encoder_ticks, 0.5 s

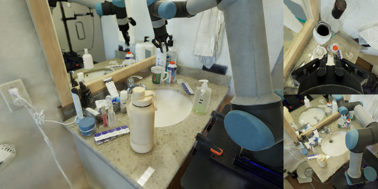R joints -210 -62 78 -108 -109 32, 622 -293 238, -13 -31 -94, -86 -43 26, 21. Camera 121 582 499, 53 -67 -51, -79 -62 0
-337,1339,2934,815,804,2409,21

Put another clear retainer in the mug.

-388,1290,3028,848,797,2848,31
